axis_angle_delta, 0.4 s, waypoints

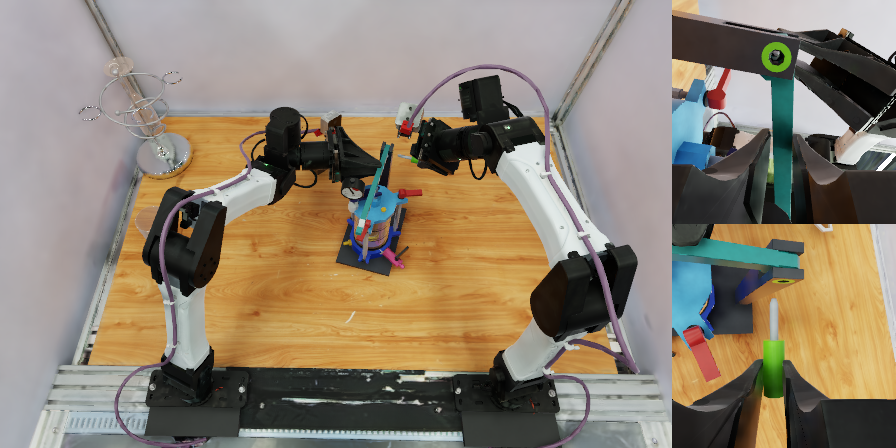R 403 -142 246, 42 61 -68, 91 -27 32, 15. L 386 -45 249, 11 -99 -7, 17 -5 98, 14. Camera -163 7 962, 50 3 -86, 2 -100 -2

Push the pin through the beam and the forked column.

right position: 0.8 0.6 0.0; rotation: -0.11 -0.61 -0.79 1.7; gripper: 0.0
left position: 0.0 0.0 0.1; rotation: -0.78 -0.62 0.07 0.7; gripper: 0.0
